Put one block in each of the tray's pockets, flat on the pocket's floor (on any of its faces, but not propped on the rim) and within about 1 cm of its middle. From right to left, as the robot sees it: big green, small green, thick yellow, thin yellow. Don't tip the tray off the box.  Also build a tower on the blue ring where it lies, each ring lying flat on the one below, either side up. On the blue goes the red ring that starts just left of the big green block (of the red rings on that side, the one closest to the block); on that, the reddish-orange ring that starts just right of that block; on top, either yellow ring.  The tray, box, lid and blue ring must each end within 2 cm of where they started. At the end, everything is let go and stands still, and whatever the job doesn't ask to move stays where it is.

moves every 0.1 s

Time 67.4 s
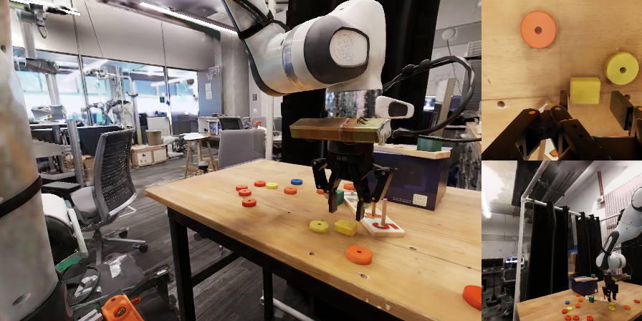C512 R549551353500600499433500574044e462418310

R503500504
R500500502
hold
hold
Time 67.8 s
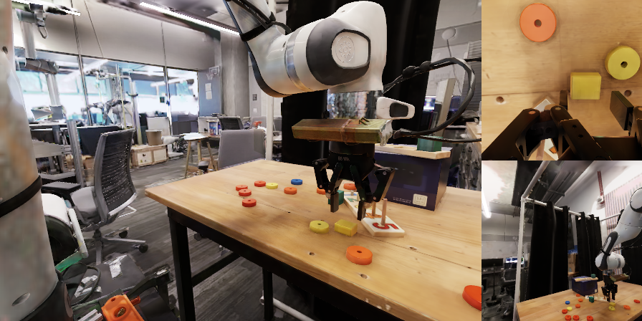C512 R550551354500600499433500574044e463418311

R498499499
R498499499
R498499499
R498499499
R498499499
R498499500
R498499500
R498503499
R499507499
R499510499
R499512499
R501514499
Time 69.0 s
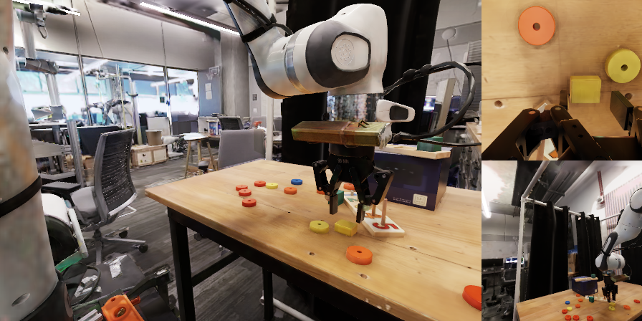C512 R549552354499600499433499574044e463419311

R502515500
R503514500
R503511500
R503508500
